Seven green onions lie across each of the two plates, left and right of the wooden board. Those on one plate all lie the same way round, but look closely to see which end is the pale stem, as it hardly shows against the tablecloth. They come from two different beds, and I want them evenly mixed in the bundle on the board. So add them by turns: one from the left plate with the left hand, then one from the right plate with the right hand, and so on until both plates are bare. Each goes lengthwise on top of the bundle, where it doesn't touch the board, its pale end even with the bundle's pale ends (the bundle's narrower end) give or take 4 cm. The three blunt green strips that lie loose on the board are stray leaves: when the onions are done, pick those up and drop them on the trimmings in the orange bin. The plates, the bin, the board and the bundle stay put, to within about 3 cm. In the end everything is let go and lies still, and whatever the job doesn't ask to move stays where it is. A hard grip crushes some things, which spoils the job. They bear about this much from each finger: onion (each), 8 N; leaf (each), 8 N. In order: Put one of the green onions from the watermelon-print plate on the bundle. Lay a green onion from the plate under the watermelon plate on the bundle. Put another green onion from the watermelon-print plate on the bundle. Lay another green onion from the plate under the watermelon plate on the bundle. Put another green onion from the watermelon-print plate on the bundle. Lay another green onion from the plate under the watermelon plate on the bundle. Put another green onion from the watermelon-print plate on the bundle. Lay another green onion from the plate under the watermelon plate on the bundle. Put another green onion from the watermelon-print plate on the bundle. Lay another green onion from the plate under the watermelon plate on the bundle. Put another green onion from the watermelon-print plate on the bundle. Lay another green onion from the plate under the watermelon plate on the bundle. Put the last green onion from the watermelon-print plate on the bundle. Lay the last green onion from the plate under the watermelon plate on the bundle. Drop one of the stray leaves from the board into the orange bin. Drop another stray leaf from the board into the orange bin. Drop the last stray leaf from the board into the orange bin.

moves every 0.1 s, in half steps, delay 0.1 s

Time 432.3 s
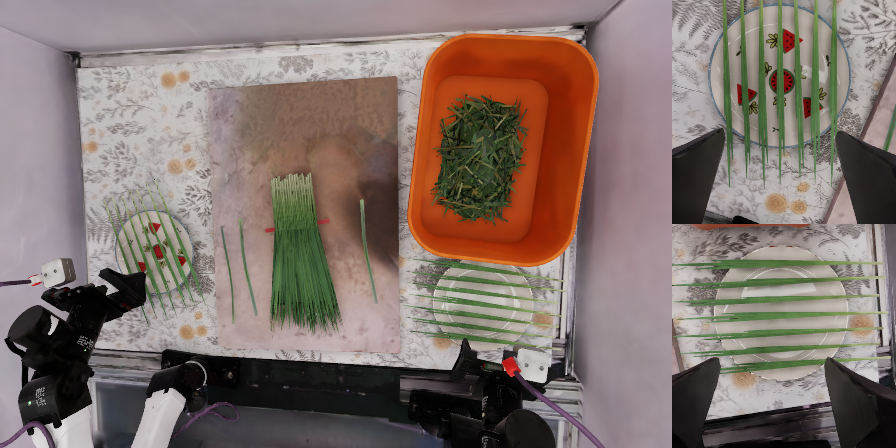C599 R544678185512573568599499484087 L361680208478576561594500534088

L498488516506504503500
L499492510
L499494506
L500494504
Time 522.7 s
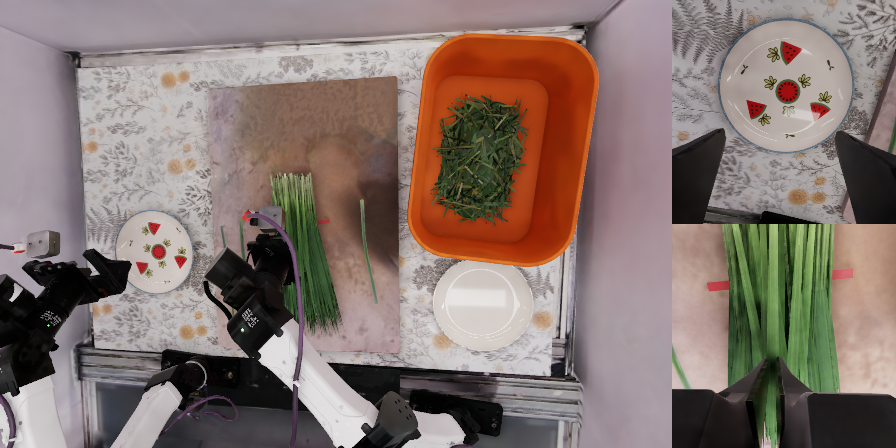C599 R446697221498590543600500504007 L356678216489583554598500520087

R502504500
R502518500496500496500
R502532498493500495500
R502530498493500495500
R502530498495500494500
R502530498495500494514
R502530498493500495514
R504530498493500495511
R502530498493500495500
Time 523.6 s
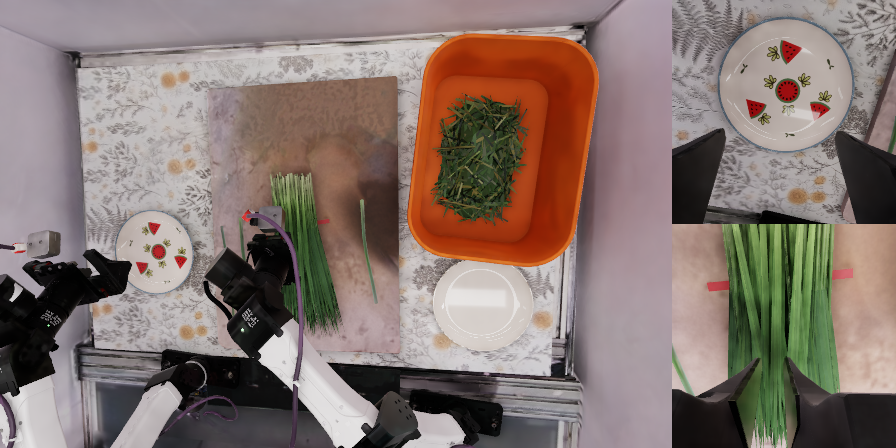C599 R446697221498590543600500504020 L356678215489583554598500520087

R502530498495498494500
R502528498495500494500
R502520498
R500494498500500500500
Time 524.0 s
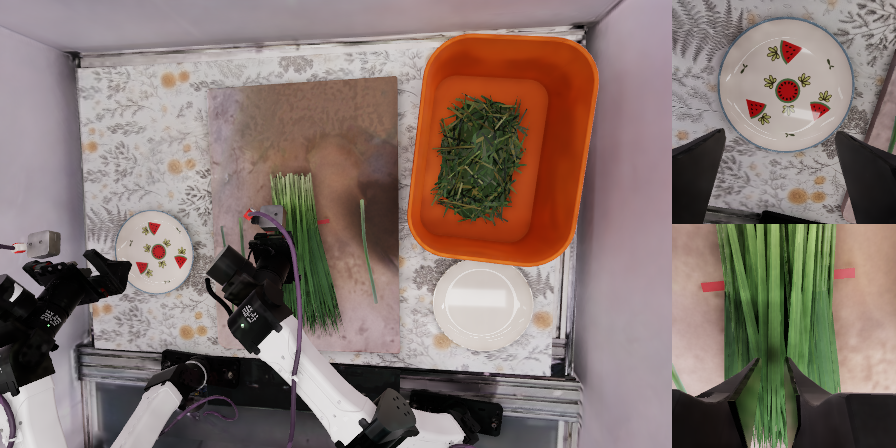C599 R446700221500591541600498504020 L356678215489583554598500520087

R500470500504500504500
R498434500507500505500
R496404502507500507500
R454392486517498512500
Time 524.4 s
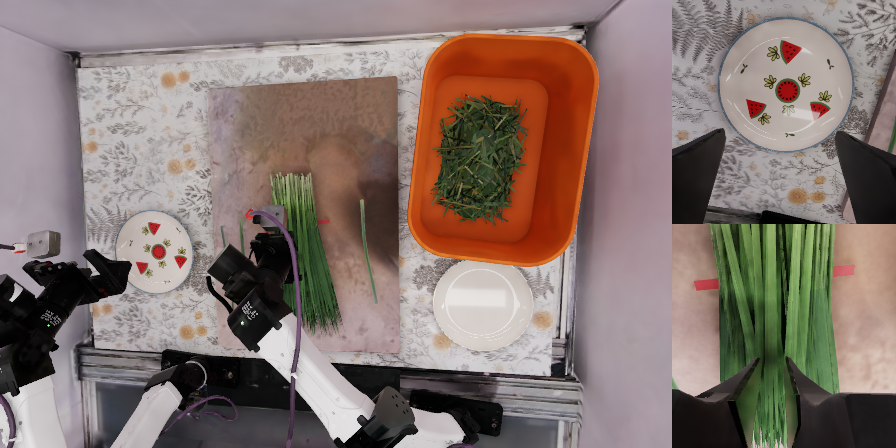C599 R446697221500591541600499504020 L356678215489583554598500520087

R418408466526496516500
R385460435529494513500
R353486416536494515500
R336494423542498522500
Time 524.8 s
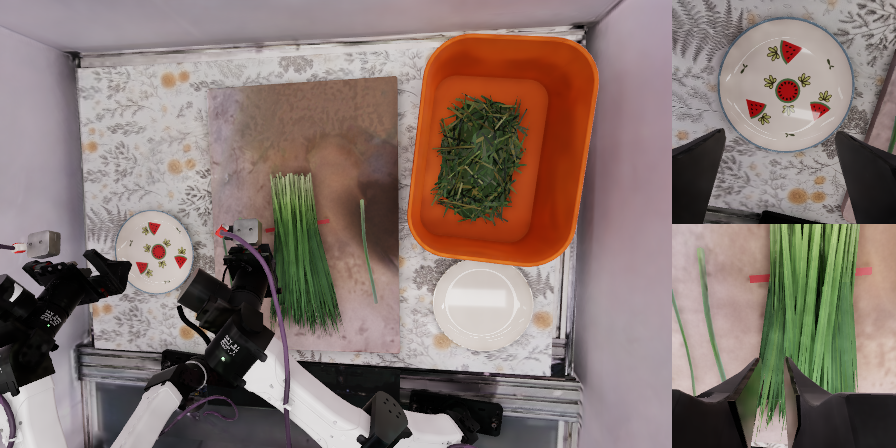C599 R432687213491586550599504510020 L356678215489583554598500520087

R335496440547504528500
R366530469543510526500
R394562488539512524500
R436572508528514519500
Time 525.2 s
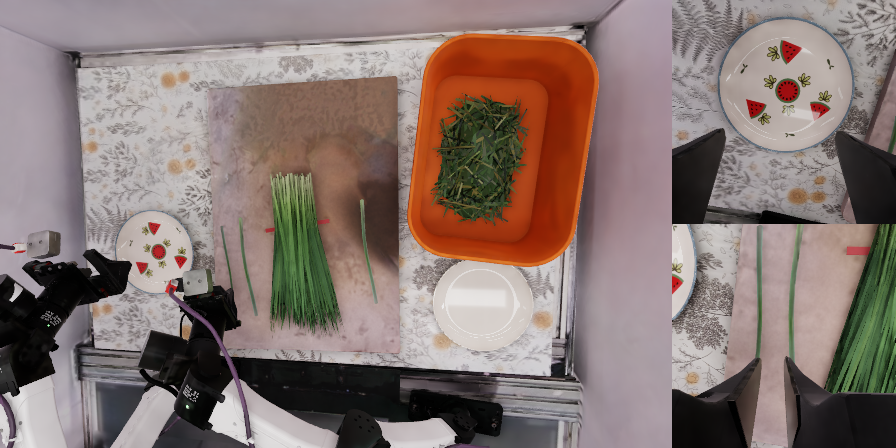C599 R410693200482576562598510517020 L356678215489583554598500520087

R462568520522512516500
R472544527518512516500
R478530524515510515500
R484520522511508511500
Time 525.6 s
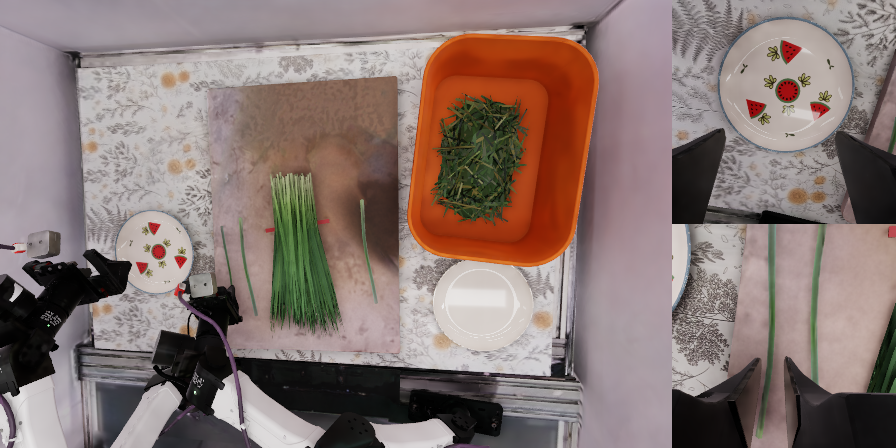C599 R408706200482573566598511515020 L356678215489583554598500520087

R490516519509508507500
R494508517509506505500
R497504512508506503500
R497496512508506503500
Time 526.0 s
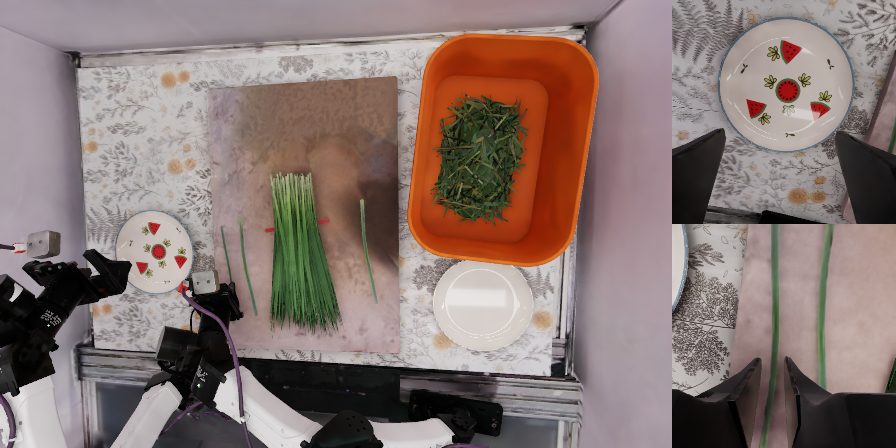C599 R407709201481572567598512515020 L355678215489583554598500520087

R499494512508506503500
R499494512506506503500
R499494512506506503500
R499494510506506503500
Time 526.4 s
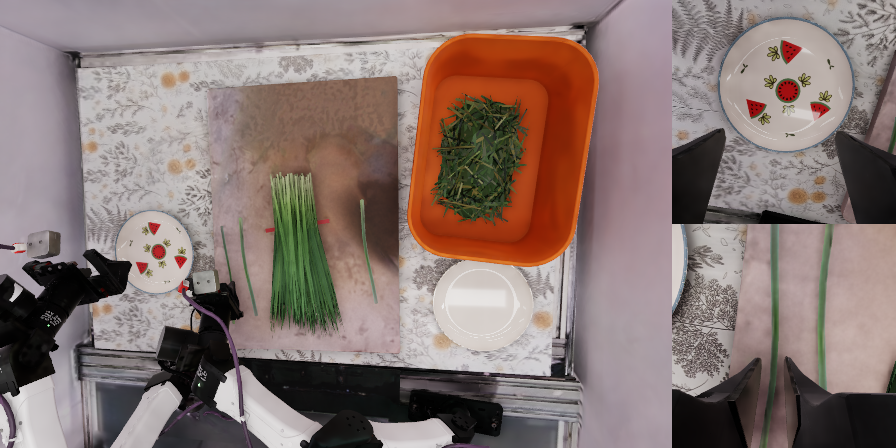C599 R407708202482571568598512514020 L355678215489583554598500520087

R499496508504504504500
R498498504
hold
hold
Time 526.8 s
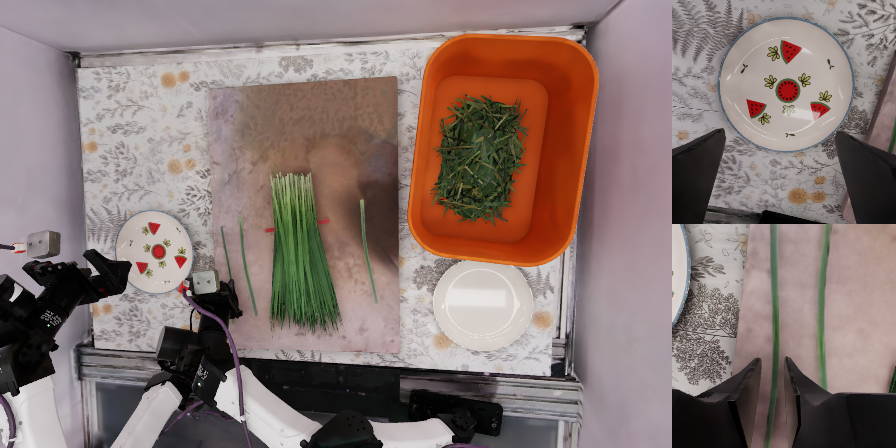C599 R406708203482569570598513512020 L355678215489583554598500520087

hold
R499500494502500496500
R499500488505502489500
R498500482509502485500
R496498474508502481500
R495492470508500483500
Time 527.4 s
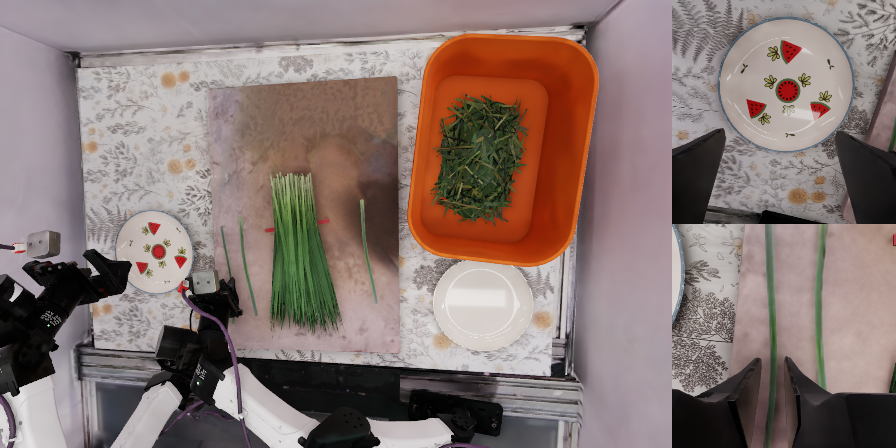C599 R406709203486568572599508511020 L355678215489583554598500520087

R497488472508500483500
R504488482505500487500
R507488489503500490500
R507490493501500494500
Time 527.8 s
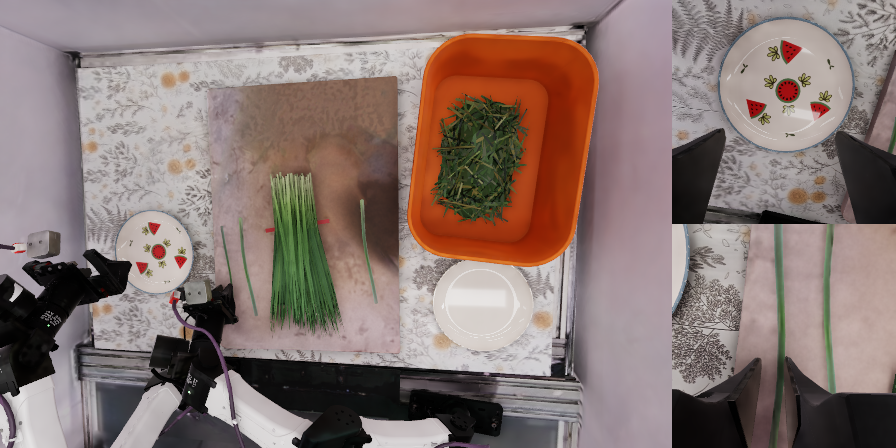C599 R405709200490566574599503511020 L355678215489583554598500520087

R505488493
R501488494
R501488494
R499488494
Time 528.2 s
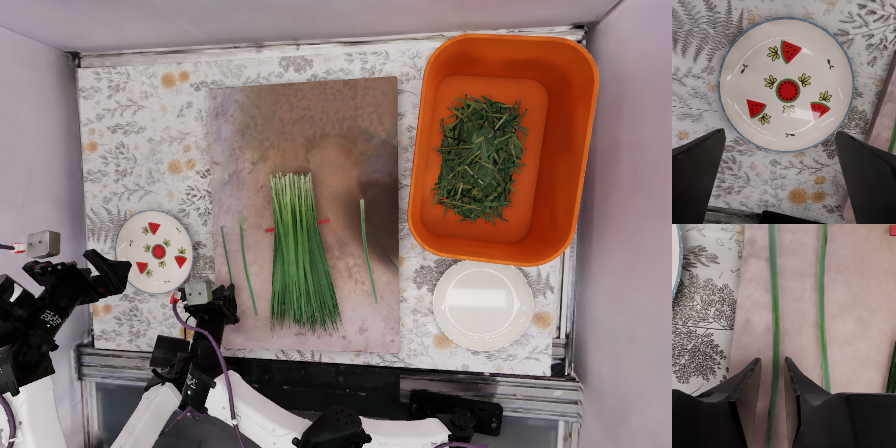C599 R406709200491566574599501511020 L355678216489583554598500520087

R497490494
R495492494
R498496496
hold
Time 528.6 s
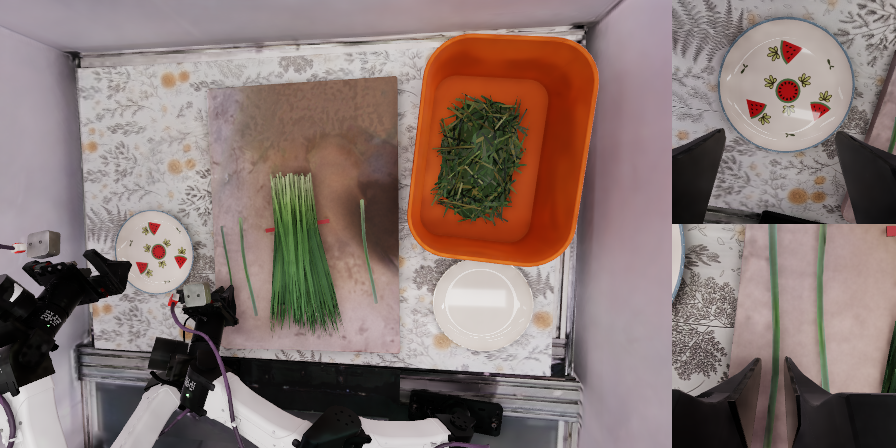C599 R406708199491566574599501511020 L355678216489583554598500520087

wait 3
R500506502
R502512502500500498500
R502516502
R502522502498500496500
R504526502
R504532502497500494500
R506532501497500494500
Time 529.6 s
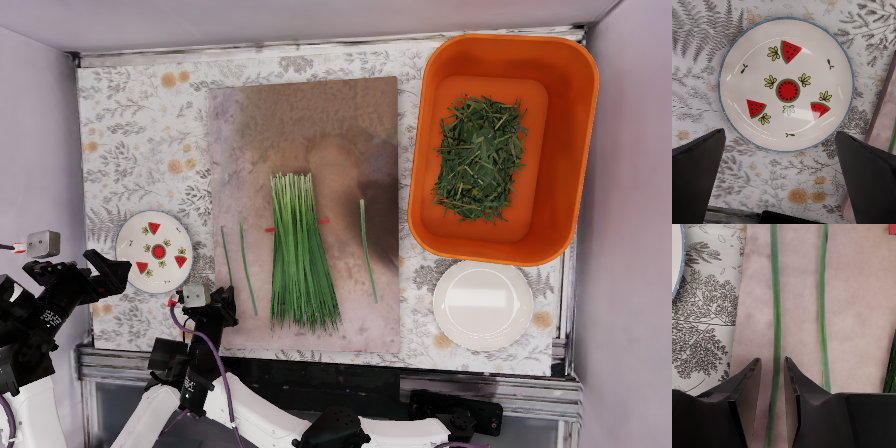C599 R406709199491566574599500512020 L355678216489583554598500520087

R506532501497500494500
R506530499497500494500
R506530499497500494500
R506532499497500494500
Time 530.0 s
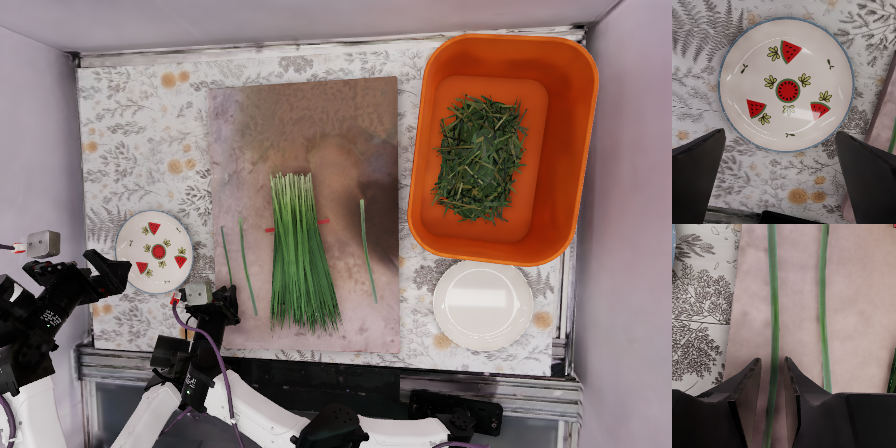C599 R406712199492567574599498512020 L355678216489583554598500520087

R506532499497500494500
R500500500500500500500
hold
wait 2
R500502500500500500485
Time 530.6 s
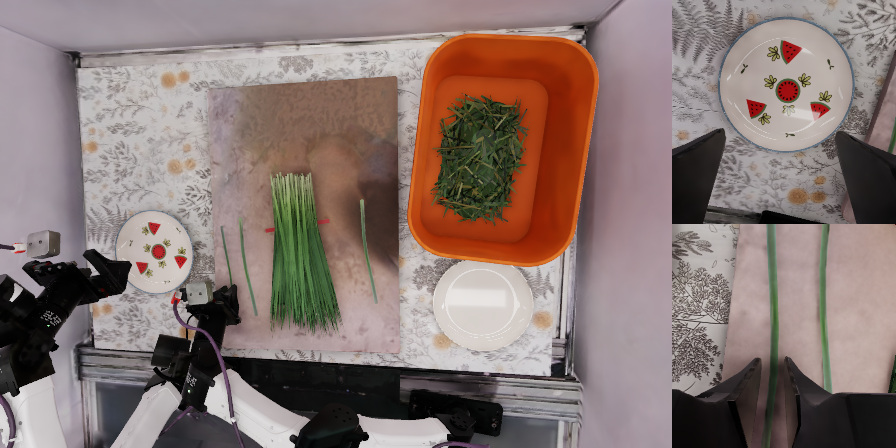C599 R406712199493567574599498512020 L355678216489583554598500520087

R500502500500500500485
R500502500500500500490
hold
hold
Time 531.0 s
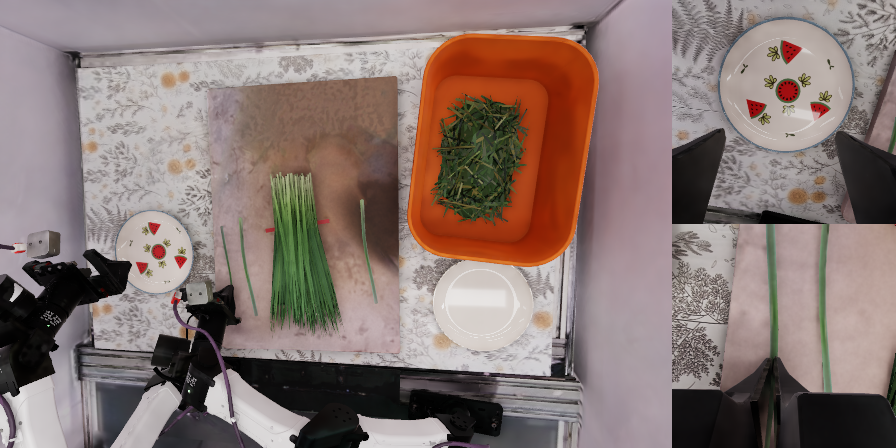C599 R406712199493567574599498511003 L355678216489583554598500520087

hold
R498484500500500504500
R496468500503500506500
R498434504503500512500
R501400506506500518500
R536360523506500518500
R570328535506500518500
R606318552505500514500
R619324569503500512500
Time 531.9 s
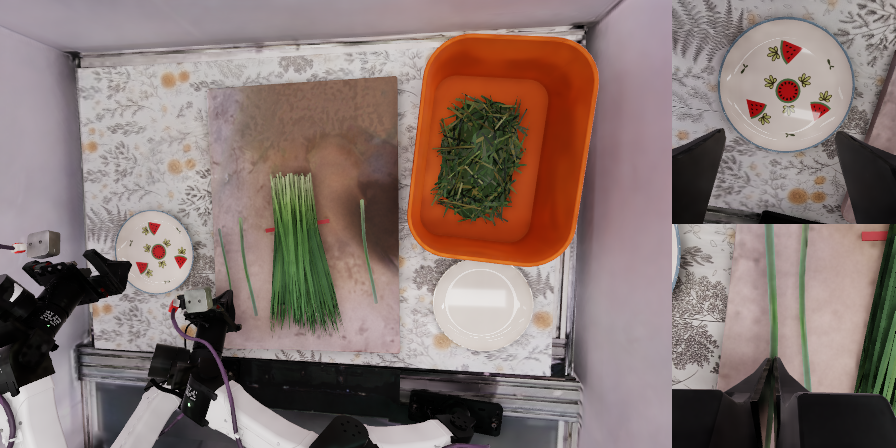C599 R413696200491565575599502511003 L355678216489583554598500520087

R634360579501498506500
R638394575
R643426568496492496500
R639434569496490498500
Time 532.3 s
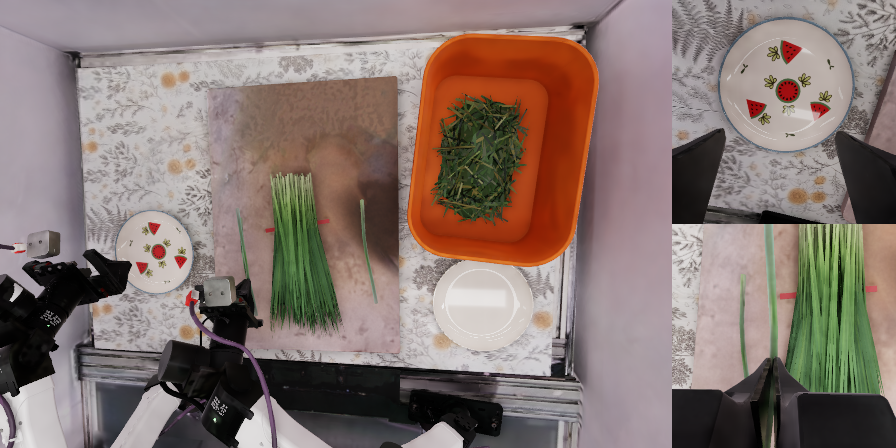C599 R436677213494564576600503506003 L355678216489583554598500520087

R638436573498488500500
R638438577498486502500
R638442577500486504500
R636448577500484504500
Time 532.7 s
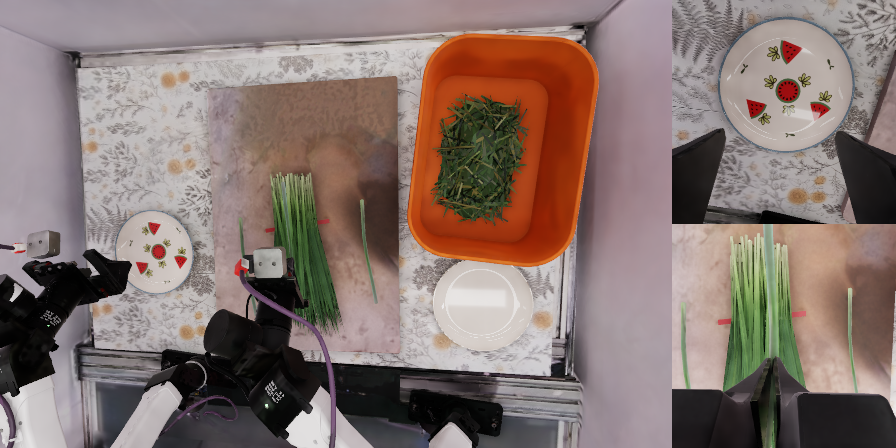C599 R460670226497566575600501503003 L355678216489583554598500520087

R634456577500484504500
R632460580502482502500
R630466580502482502500
R630468580502480502500
